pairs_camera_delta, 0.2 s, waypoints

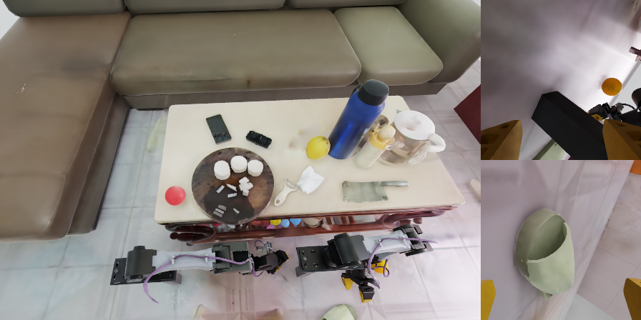R 525 608 1037, -10 100 0, 22 2 -97, 89. L 209 500 1123, 78 18 60, 48 -78 -39, 55. Camera 1290, 0 -53 -85

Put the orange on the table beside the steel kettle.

R: position x=+29 y=-19 z=+9 rotation rx=+8.0 ry=+5.4 rz=+0.0 grip=+4 | L: position x=+0 y=+0 z=+0 grip=+1
